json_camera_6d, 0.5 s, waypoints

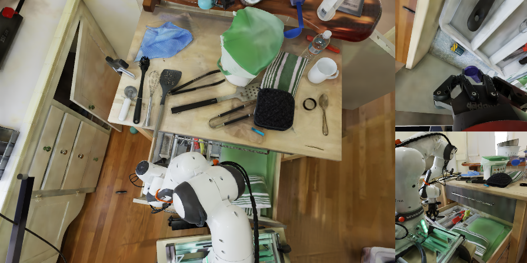R -170 329 1198, 21 49 84, 89 -45 4, 44. Camera 914, 0 -24 -97
{"arm": {"position": [-0.170, 0.329, 1.198], "rotation": [-0.400, -0.743, 0.536, 0.892, -0.450, 0.042], "gripper": 0.044}}

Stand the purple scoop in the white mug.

{"arm": {"position": [-0.129, 0.264, 1.076], "rotation": [-0.315, -0.803, 0.507, 0.906, -0.413, -0.090], "gripper": 0.004}}
